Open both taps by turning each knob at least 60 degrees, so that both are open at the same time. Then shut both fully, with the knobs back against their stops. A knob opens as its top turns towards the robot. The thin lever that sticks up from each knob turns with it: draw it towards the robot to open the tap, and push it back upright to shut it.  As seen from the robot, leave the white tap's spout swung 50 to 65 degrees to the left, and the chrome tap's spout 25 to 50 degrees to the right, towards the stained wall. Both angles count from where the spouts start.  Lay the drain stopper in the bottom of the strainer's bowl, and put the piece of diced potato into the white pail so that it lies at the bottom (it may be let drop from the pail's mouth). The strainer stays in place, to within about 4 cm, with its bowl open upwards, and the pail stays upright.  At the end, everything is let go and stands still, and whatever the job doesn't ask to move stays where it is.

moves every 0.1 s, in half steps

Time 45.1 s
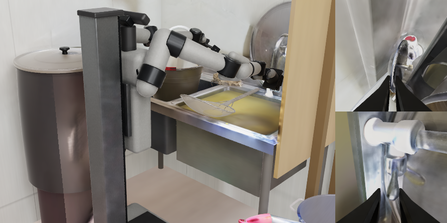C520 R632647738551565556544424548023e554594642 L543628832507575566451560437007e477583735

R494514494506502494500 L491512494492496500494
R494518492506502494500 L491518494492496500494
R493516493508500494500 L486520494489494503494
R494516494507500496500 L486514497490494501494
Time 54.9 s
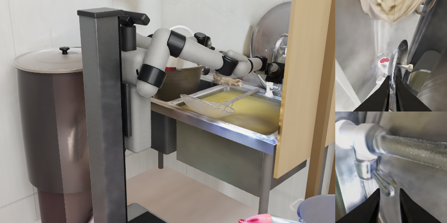C520 R636640744553562558542421545025e552593650 L548638822501585552444544429007e480594735

L497502500
L497502500
hold
hold
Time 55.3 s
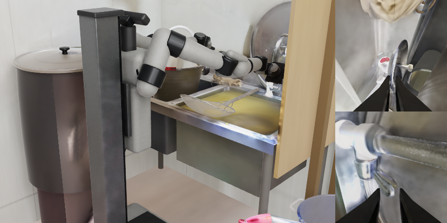C520 R636640744553562558542421545025e552593650 L548638822500585553444544430007e480594735

hold
L494502503
L492502506
L489502506
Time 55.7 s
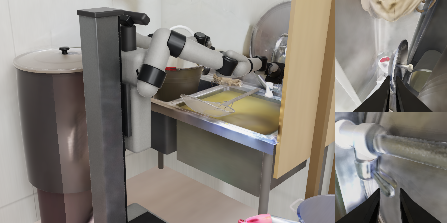C520 R636640744553562558542421545025e552593650 L547638822501585552444544430007e480593735

L487502507
L487500507
L490498507
L490496507
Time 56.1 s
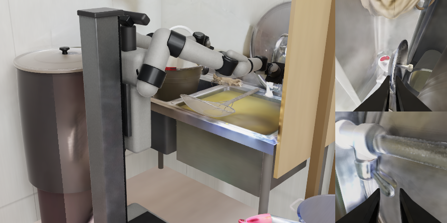C520 R636640744553562558542421545025e552593650 L547638823501585552444544430007e479592736

L493494507
L494496506
L497498503
L507498496
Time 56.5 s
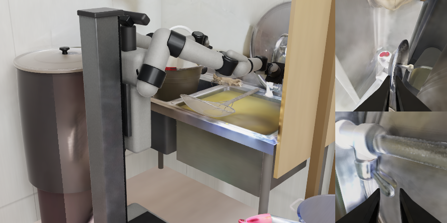C520 R636640744553562558542421545025e552593650 L544638825500585552445543429007e479592736

L507498496
L507498496
L507498496
L507498496
L506498497
L506498497
L506498497
L506498497
L506498497
L506498497
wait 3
L500498503
L503494506501498499494
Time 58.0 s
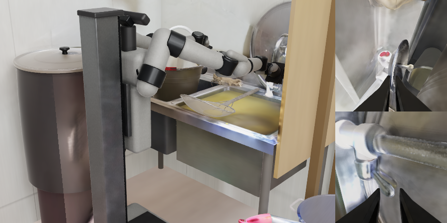C520 R636640744553562558542421545025e552593650 L544638825500585552446544428007e479593736

L506492506
L508490503504500499494
L514486500507500496494
L514480503511496494494
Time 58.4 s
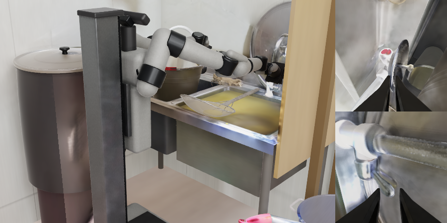C520 R636640744553562558542421545025e552593650 L544637826499584554448546428007e480596736

R501500501 L507478507514496491494
R503500503 L506476508518498490494
R501500504 L497480514518500493494
R501502504 L479486524518500498494
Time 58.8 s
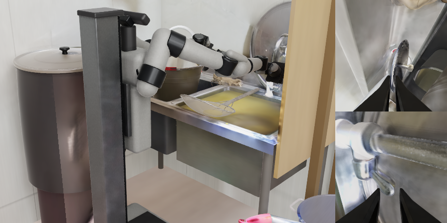C520 R637640745554561558542421545025e552593650 L547634826503578562451555433007e476600738

R501502504 L487490516513502501494
R501502504 L497488511510506501494
R500504503 L499482516510508501494
R499504504 L500480514510508501494
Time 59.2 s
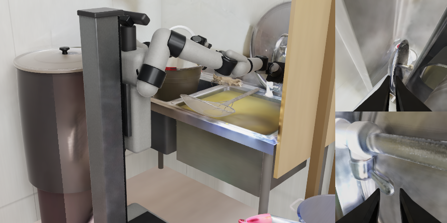C520 R638639745554561558542421545025e552594652 L544633829504574568448559439007e472604740

R497504503 L501486507504504501494
R497502503 L504490501
R497502503 L506490500
R497504503 L506490500
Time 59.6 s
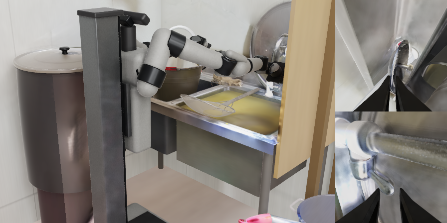C520 R638639745554562558542421545025e551594652 L544633830504573568447559439007e471604741

R497502503 L506490500
R497502503 L506490500
R497502503 L504490501
R497502503 L501494501
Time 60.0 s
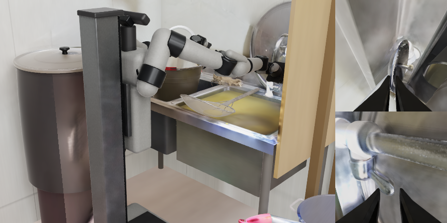C520 R638640745554562558542421545025e551594652 L544632830504573569446560440007e471603741

hold
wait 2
R499492499 L503496500503502500494
R497482497 L506492503
R499474493 L507490504504504501494
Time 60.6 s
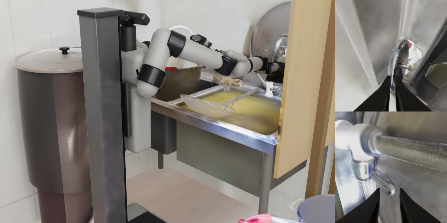C520 R637639745552562558542422546025e552593651 L545631830505572569446560442007e472603741

R501464493 L503488506504504504494
R499460484 L506486506
R494460480 L504488507504502501494
R501472476 L504488504
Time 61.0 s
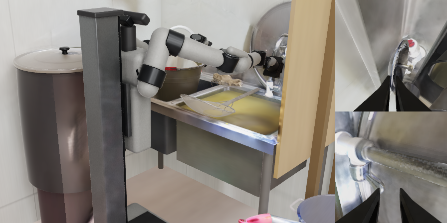C520 R633632746551562560542421546025e553590647 L545630831505571570444560443007e472601740

R507488467499506499500 L504492501
R501496470 L503492503
R498494476 L503494503504502501494
R503490475 L503494503
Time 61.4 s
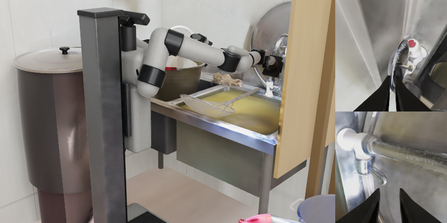C520 R631631743551562559542422546025e553588642 L546630832506571570444560444007e473601740

R503492475 L499496504
R501494476 L499496504
R501494479
R506494483
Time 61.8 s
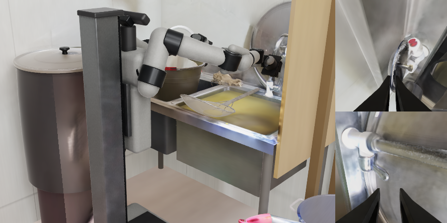C520 R629630741551562559542422546025e554587639 L546630832506570571443561445007e473601740

R511496486
R510500487
R510500487
R510500487
R510502487
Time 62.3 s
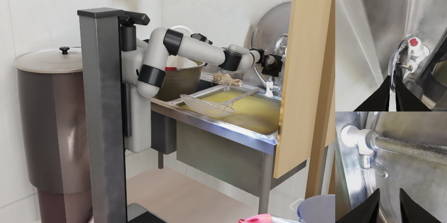C520 R630630740552562559542422545025e554587639 L546629832506570571443561445007e473600740

R507500490
R503500497
hold
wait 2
R483490477496498504500 L504496487497500500494
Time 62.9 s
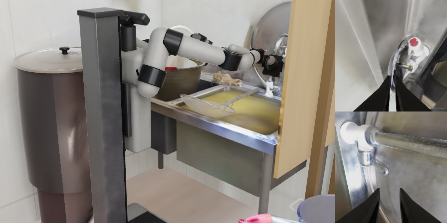C520 R630630739552562558543422546025e554585637 L546629832506570571443561445007e473600740

R463482455490498510500 L507492476493500501494
R463472444490498510500 L510492470490500501494
R470466442492500509500 L508494466490500501494
R464474439489498511500 L511490460492500500494
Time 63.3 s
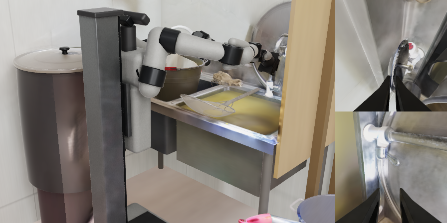C520 R621626730546569555547428551025e553578627 L550626825507573568441558444007e473600740

R463478444489498511500 L514490460492500500494
R466476444490498510500 L514492455492500500494
R463480446490498510500 L521486445492502500494
R462482445490498513500 L531478438492506500494e499474499
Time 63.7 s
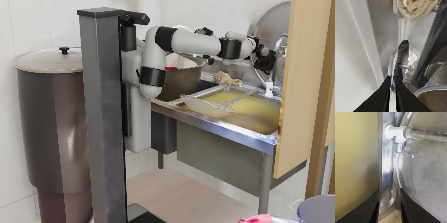C520 R613622719540576551551436557025e550571617 L554623815508576565439555443007e472600740

R477488463493500507500 L517490460494502500494e500472500
R481490468493496504500 L517480463497502500494
R473496462492492506500 L514482458494500500494
R459496459490486507500 L528480438493504501494
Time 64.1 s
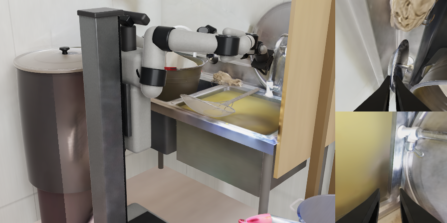C520 R608620712535580548552441562025e547567611 L558619807508577563438553443007e473596740

R480492472494492503500 L520486457494502500494e507468493
R484496476496490501500 L520488452493504499494e503464494
R476502473493482501500 L515486445494502500494
R469502469490478501500 L519482435494504500494
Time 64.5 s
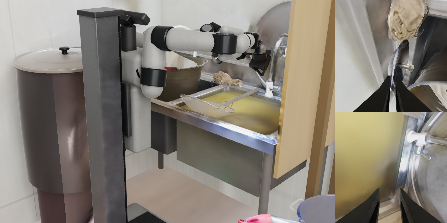C520 R603620707529583548547444568025e544565606 L563615796511579560436552444007e474590738

R487498476494488500500 L511492458494502500494
R486498477494484497500 L504502453484494501494e508462486
R476504473492474497500 L501508434477488503494e515450476
R479506470492478497500 L504496436482490502494
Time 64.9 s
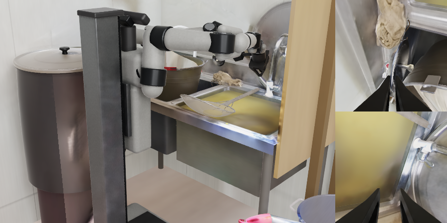C520 R600619703525584548538446575025e542564602 L563616788507584554437545437007e476586736

R484504468492478497500 L502494435480490500494
R476506468489472497500 L491512429472484503494
R480506472492478497500 L490518439475486503494e511464477
R484506470492480497500 L493512436479488502494
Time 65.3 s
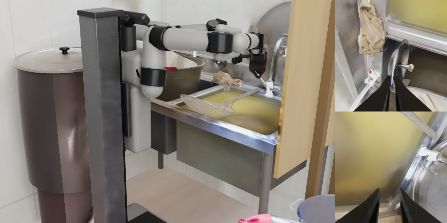C520 R596620697519586547523449583025e539563598 L563616774503592540443534425007e479579731

R480510466492474497500 L486510432476484502494
R483510469492478497500 L486512441477486503494
R484510468492478497500 L487510439477486503494
R479512465492474497500 L484514431475482503494
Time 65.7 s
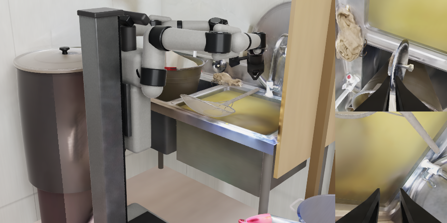C520 R591621692512588546507453588025e538562596 L561618762498597525450521416007e480572727

R484510468492478497500 L487514439477484503494
R487512468492480497500 L487512436477486503494
R481512465490474496500 L483518432475482503494
R486510469492478497500 L486516441477486503494
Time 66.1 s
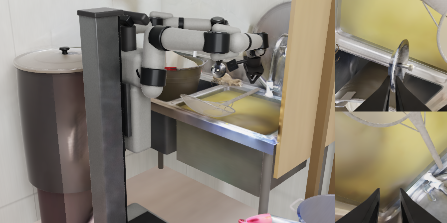C520 R587623687507590543493458590025e536562594 L559620751495599511458508409007e481568723

R489506469493478499500 L486520441476486502494
R483508466492474497500 L478526434472482503494
R487508470493480496500 L481526448477486506494e500492492
R484510468492476497500 L481526453476484504494e501494493
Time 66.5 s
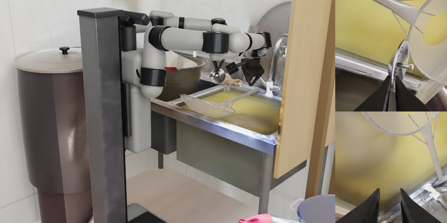C520 R583624680503592538476463590025e536561593 L556625738493599492468490406007e481568722

R476510462490468496500 L480528449472480503494
R474514458490466496500 L474538441465478504494
R476516459489466497500 L473546445463478506494
R474518461489466497500 L470552453463474506494e487534535
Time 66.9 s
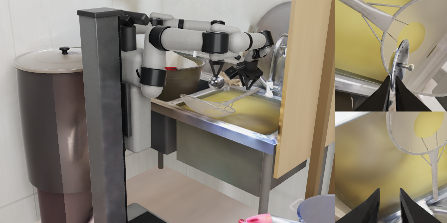C520 R579626674498594533457470585025e535561592 L553630727493596473479473406007e481570724

R474520463489466497500 L470552451463476506494e486524528
R470528462489466497500 L471548452463476506494
R464532465489464497500 L474546455465476504494
R462544462487464496500 L474554466472480506494
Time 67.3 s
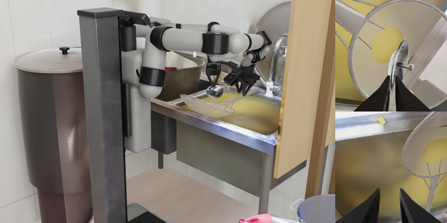C520 R573632666494597524435478573025e535562591 L549639716499586449494449414007e478576730

R462550462487466496500 L474562469479486507494e485542527
R462552465489468497500 L481564473486492506494
R469546472490474499500 L491558483494496503494
R476536479492478500500 L496546490
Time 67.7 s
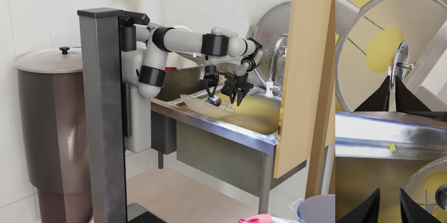C520 R566640661492598517422484560025e535563590 L547649712500583444499444417007e477582733

R489522486494488500500 L493532490e506490489
R490520487494490500500 L494520492e506480486
R490520487496488499500 L500504492
R486522489494488500500 L504500487
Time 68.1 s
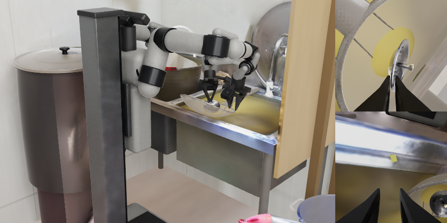C520 R563645659492599513416486553025e536564590 L546655712499583445500445417006e477581731

R490518490494492500500 L499508487
R493516490496492499500 L496510490e504490490
R490516490497492500500 L494512492e504488487
R490516490497494500500 L499506493
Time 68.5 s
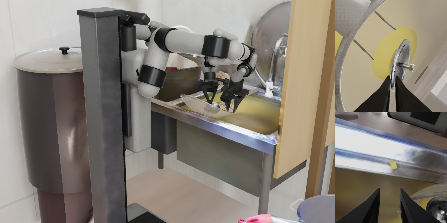C520 R562647658492599511413488548025e536564590 L546657712499583444500444417006e478580730

R491518492496494499500 L500504489
R493514493 L496506490
R496508496 L496504493
R500504497 L496502493e503494494
